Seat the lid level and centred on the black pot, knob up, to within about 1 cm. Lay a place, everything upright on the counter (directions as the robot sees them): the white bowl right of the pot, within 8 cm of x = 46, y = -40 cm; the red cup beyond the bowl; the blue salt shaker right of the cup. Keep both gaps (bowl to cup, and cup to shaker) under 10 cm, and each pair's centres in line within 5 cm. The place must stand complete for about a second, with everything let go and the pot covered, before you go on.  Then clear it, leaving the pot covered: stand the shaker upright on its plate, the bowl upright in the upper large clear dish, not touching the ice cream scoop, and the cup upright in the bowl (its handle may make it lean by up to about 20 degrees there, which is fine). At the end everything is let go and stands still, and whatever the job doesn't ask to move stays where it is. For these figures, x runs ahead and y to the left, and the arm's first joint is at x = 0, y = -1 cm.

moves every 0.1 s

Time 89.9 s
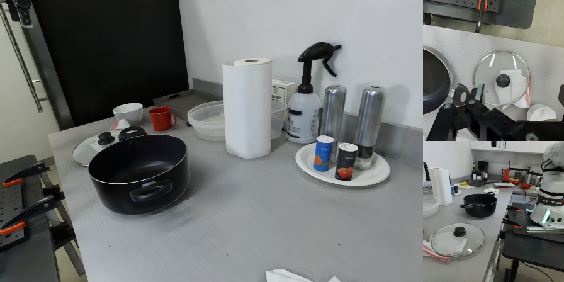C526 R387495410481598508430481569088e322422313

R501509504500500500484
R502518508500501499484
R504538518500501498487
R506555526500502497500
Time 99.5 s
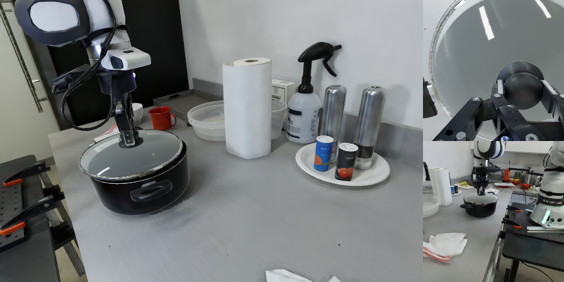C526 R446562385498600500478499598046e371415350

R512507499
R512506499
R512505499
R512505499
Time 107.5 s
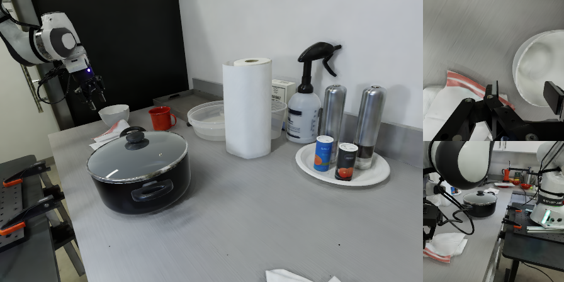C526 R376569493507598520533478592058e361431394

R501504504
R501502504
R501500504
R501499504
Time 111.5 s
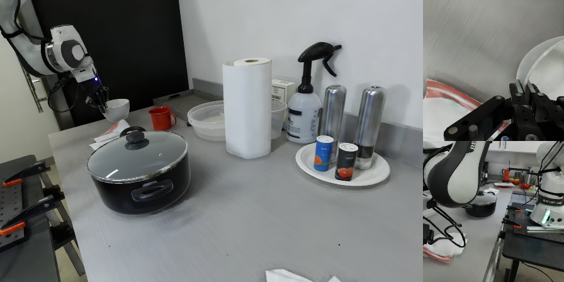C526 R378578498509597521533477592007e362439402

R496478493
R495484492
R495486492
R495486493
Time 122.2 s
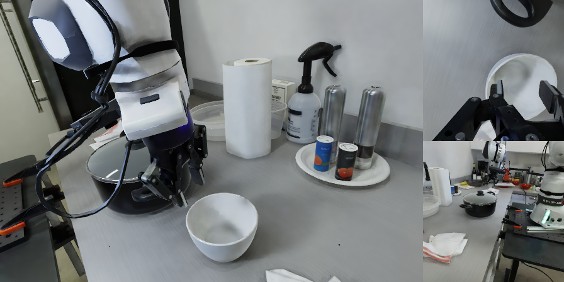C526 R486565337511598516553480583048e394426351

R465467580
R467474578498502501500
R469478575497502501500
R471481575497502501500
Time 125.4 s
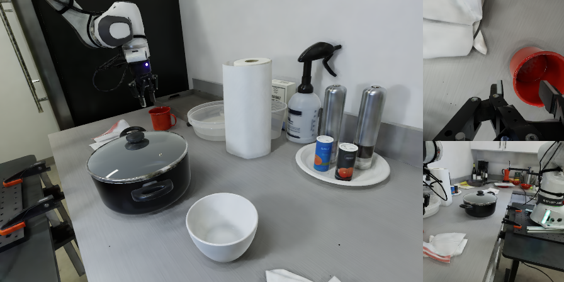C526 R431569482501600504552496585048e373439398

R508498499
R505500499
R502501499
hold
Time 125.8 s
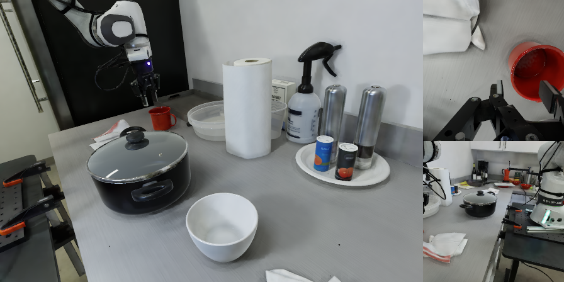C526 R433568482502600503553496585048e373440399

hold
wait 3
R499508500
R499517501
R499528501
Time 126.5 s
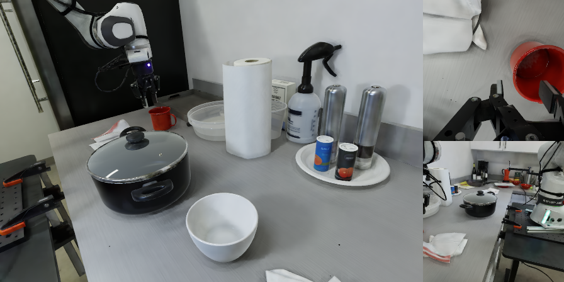C526 R433571481502600502552498585048e374441400

R500537503
R501535506
R500531508
R500522509
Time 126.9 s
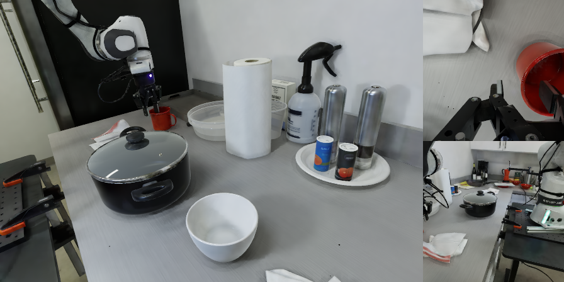C526 R433580480503600500552499586048e375445403

R500515509503501501500
R499508508504501501460
R499504508504501502460
R498502507504501502460
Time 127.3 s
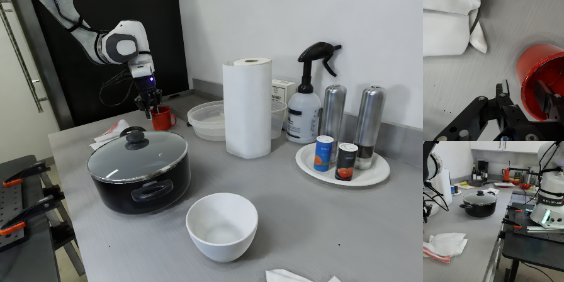C526 R433583481503600500552499586032e375447405

R498501507504501502464
R498502506504501502473
R498502506503501502482
R499502504503500501491
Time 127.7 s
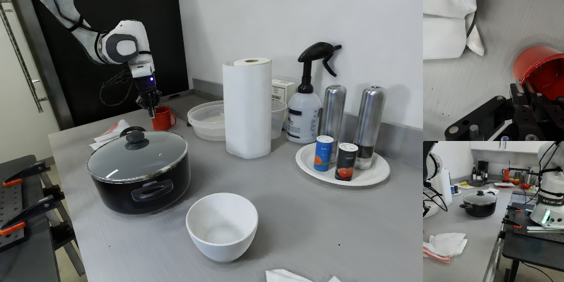C526 R433582482503600502553497585005e375447404

R499502502
R499502501
R499502499
R499502499
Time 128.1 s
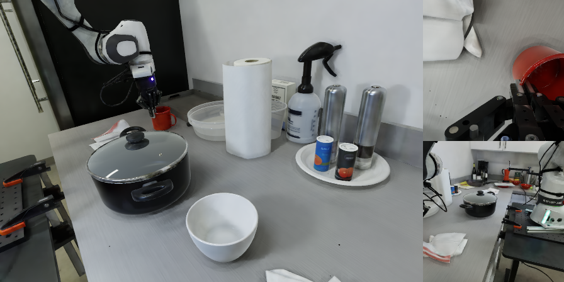C526 R433582483502600503553496585004e376447404

R499502499
R499502498
R499502498
R499492498
R499483498
R499474498
R499465498
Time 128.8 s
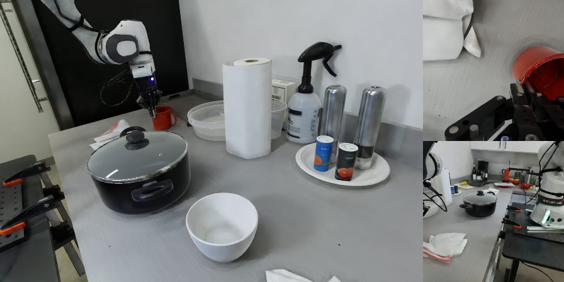C526 R433582483502600504552496585004e376447404

R498462498
R498462496
R497469493
R497476492
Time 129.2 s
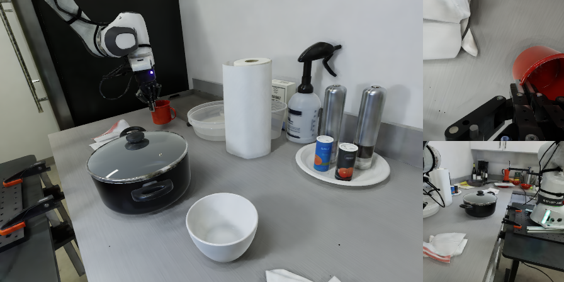C526 R433576485502600505552495585004e375445402

R498481490
R498484490
R498484491
R499483492
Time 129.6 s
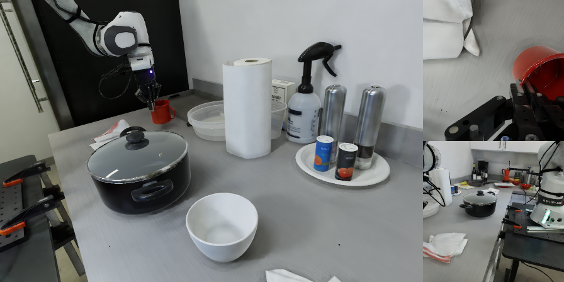C526 R433575484501600505552495585004e375444402

R499484493
R499487494
R499493496
R500499497
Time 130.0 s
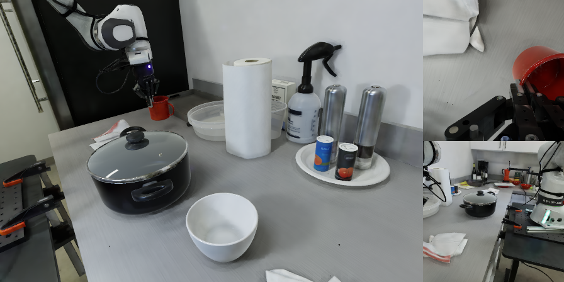C526 R433571482502600503551496586004e374441400

R501503499
R501504501
R502503502
R502502503
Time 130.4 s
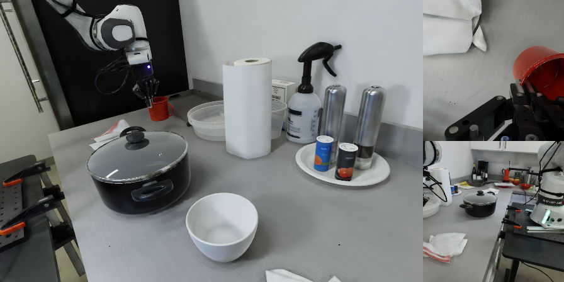C526 R432571481502600503552497585004e374441400

R502502503
R502502503
R502502503
R502502503
R502502503
R502502503
R502502503
R502502504
R502501503
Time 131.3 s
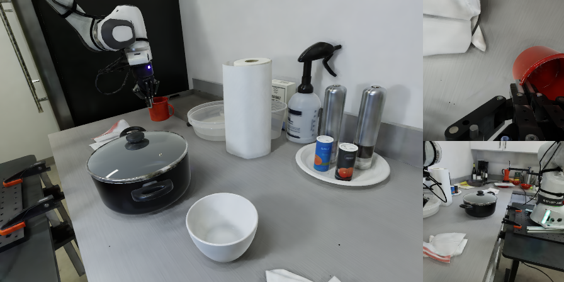C526 R433572482502600503552497585004e374441400

R501501503
hold
hold
hold
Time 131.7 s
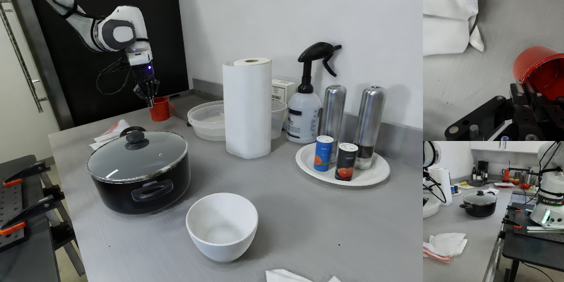C526 R433572482502600503552496585004e374442400

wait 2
R503491493
R506483487
R517473468500501501496
R526465449
R532461428499501502496
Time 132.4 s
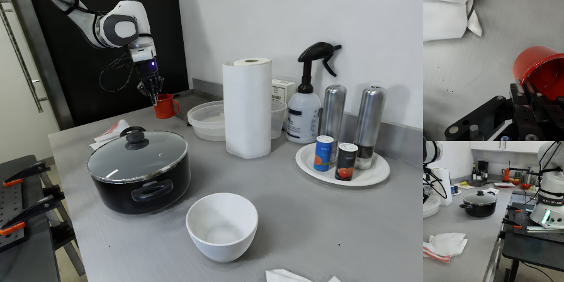C526 R439569479504600503554495584004e374440399

R534460415
R532461409499501503496
R530463409500500503496
R528465411500500503496
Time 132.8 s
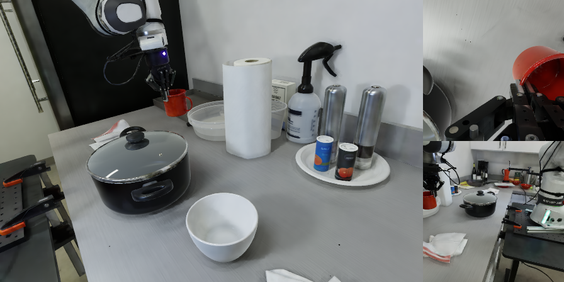C526 R457558454505600502557495582004e378431386

R527467413501500503496
R528469415501500503496
R529470417501500503496
R532472418501500503496
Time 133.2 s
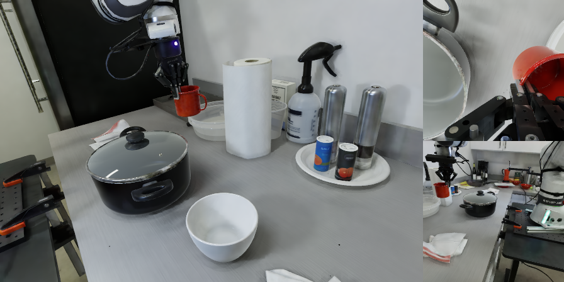C526 R469551432505600502560495580004e380426376

R534474420501500503496
R536479422501500503496
R538484424501500503496
R541493427501501503496
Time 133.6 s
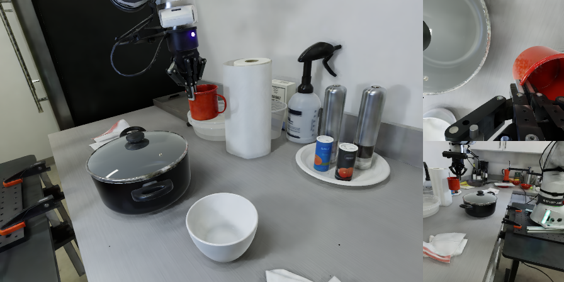C526 R486545405505600501562496578004e384424368

R544501430
R547514434502501502496
R549526436
R550538439501501502496
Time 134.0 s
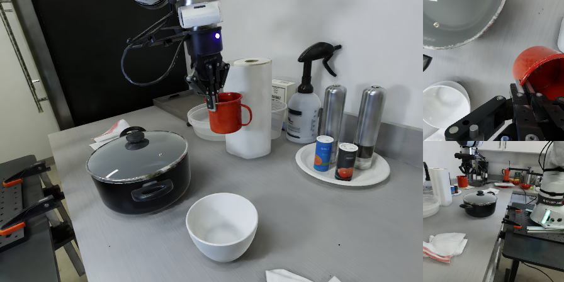C526 R500547382505600501565496576004e392428365

R551546441
R551553444501500502496
R552557447502500501496
R548557454
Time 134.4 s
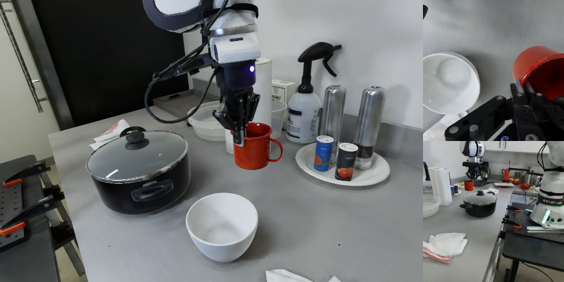C526 R513562363503600500567498574004e406439365

R545555459
R536547471503499500496
R530539481503499499496
R521530493503499499496
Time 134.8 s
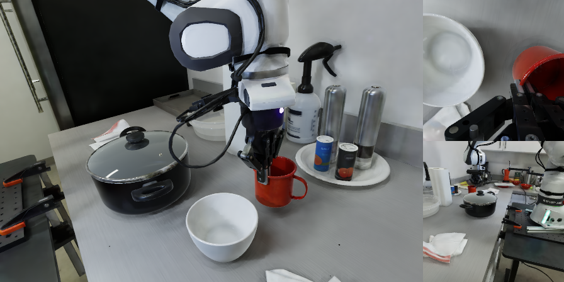C526 R522576351503600499568499573004e416452362

R514524501504498499496
R509518505504498499496
R506513506504498499496
R505509504504498499496
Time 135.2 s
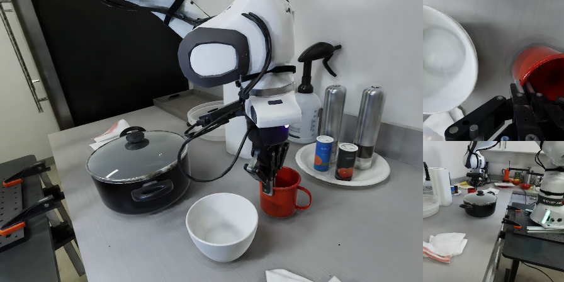C526 R524582351503600499568499574004e419457362

R504507503504499499496
R503504502504499499496
R502503502504499499496
R502503502504498500496
R502503503504498500496
R501503502504498500496
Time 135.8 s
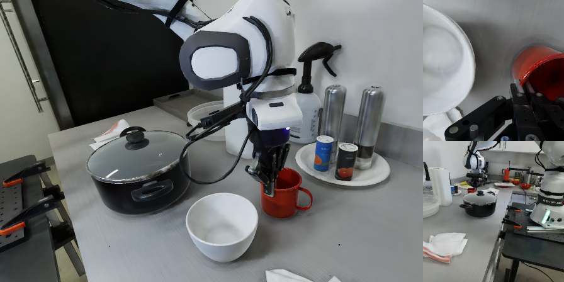C526 R524583351503600499568499574004e420458362

R501503502504499500496
R500503502503499500496
R500502501
R500501502
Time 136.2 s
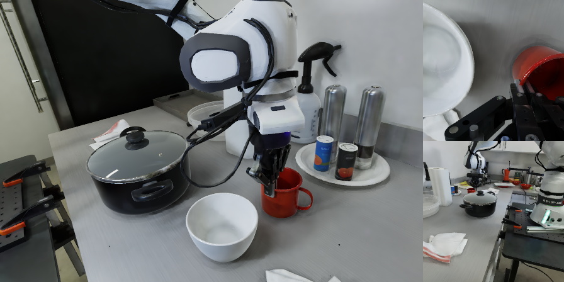C526 R525583352504600502567496574004e420458361

R500501502
hold
hold
hold
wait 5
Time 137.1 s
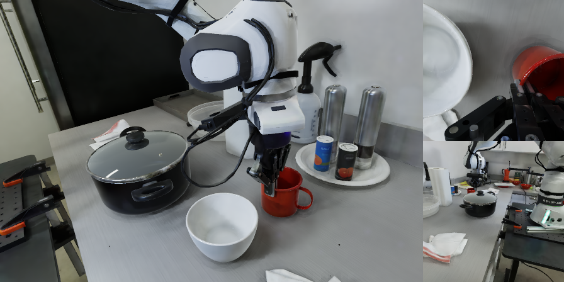C526 R525583352504600502567496574004e420458361

R499500500500500500532
R499499500500500500532
R499489500500500500530
R500478500499500500521
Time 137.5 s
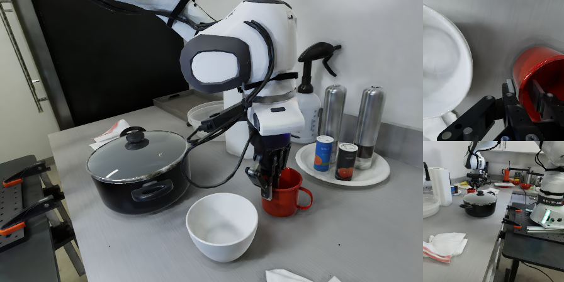C526 R524584352503600502567496574023e420458361

R501460501499496497513
R501443502499491496500
R509435512498480490513
R514433520497470485513
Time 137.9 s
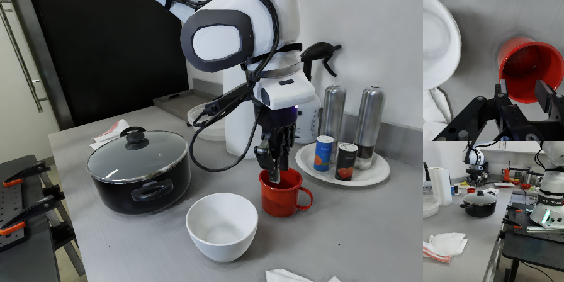C526 R531572355511599503557491582043e418454361

R520450530496462480510
R523469537495457478500
R525489538495454477500
R528501536494453476500
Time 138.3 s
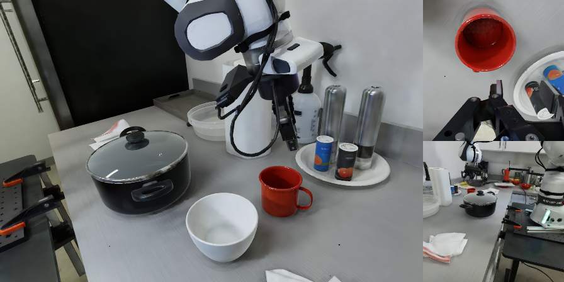C526 R540563369531595510515485598049e416451359

R533505534495454475500
R538506534495454475500
R543505537496457476500
R550503540496459476500
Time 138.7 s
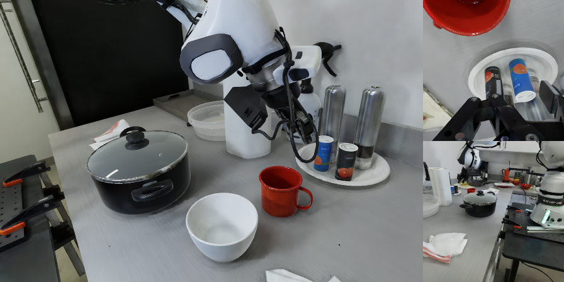C526 R549566381544586525466490593049e421457352

R547503534497468480500
R543504528497477484500
R533506518498486489500
R525507513498492492500
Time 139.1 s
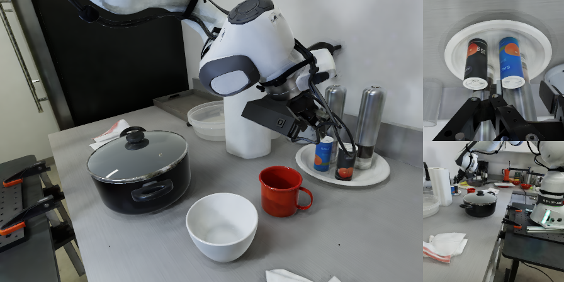C526 R559568389548580535445496583049e426468347

R517504509498495495500
R511500505498497496500
R508497504498497497500
R505495504498497498500
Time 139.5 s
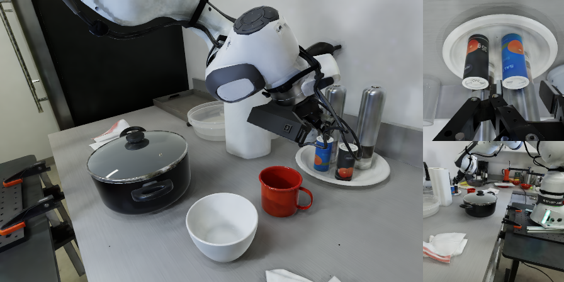C526 R562570390549579536444497583049e428473348

R504495504498497498500
R502496503498497498500
R501497503
R500499501
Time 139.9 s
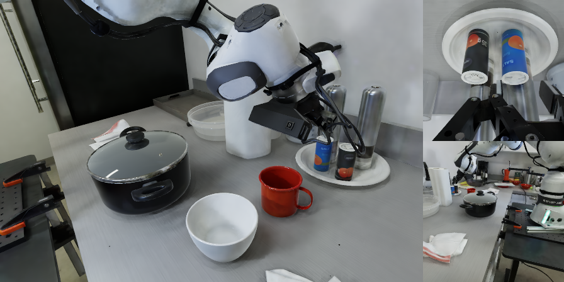C526 R562569391550579536442499582049e428473348

hold
hold
hold
R504506502
R507512505
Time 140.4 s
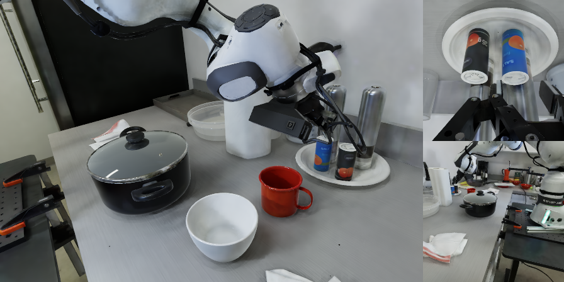C526 R563569391550579536441500581049e428474348

R512520509
R516527512
R517527513
R517524512
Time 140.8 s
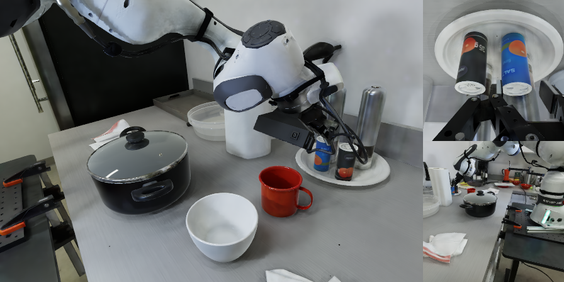C526 R565576393549579537440499580049e429482350

R516519510
R514514508
R512509507
R509506506
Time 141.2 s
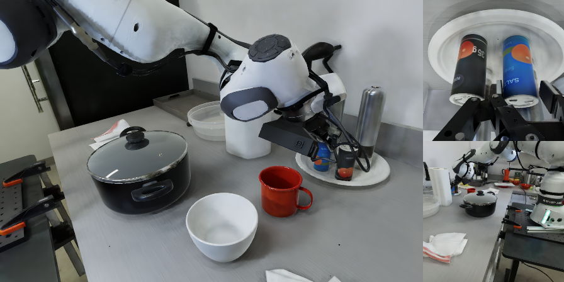C526 R568581395550578537440500580049e430491352

R507503505
R504501504
R503500503499502501460
R501500503499502502460
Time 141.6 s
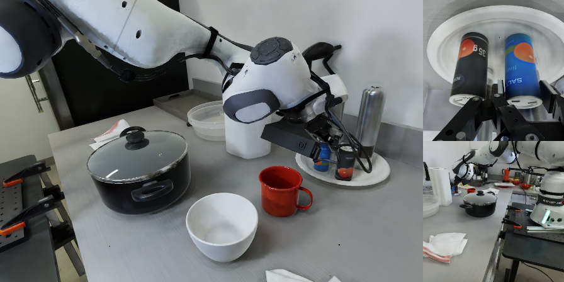C526 R570581395550578537441500581044e430494353

R501500503499502502460
R500500503499502501460
R500500502499501501460
R500500501500501500460
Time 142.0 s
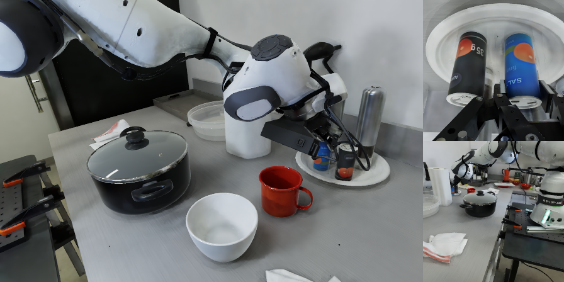C526 R570581396550579536442500581041e430495354

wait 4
R499494498
R498487497
R497482496
R496476496
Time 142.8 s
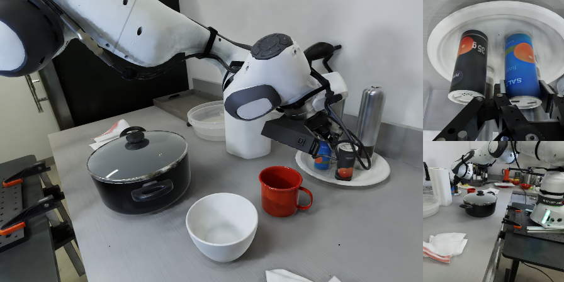C526 R570580396551579536442500582041e430494354

R494476497
R491478498
R490484499
R490488499
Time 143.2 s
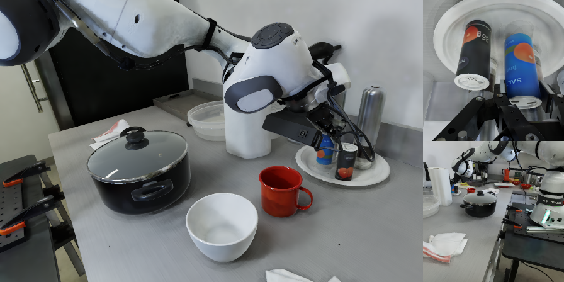C526 R571576395551578535442501582041e430491354

R491492499
R491493500
R492493500
R492492500
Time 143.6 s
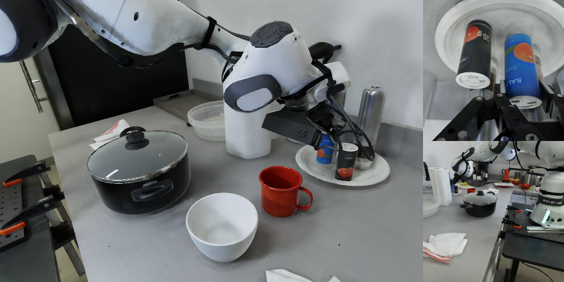C526 R571575395552578535443501582041e430489353

R491494501
R490500502
R489507503500499503490
R490512504500499503490
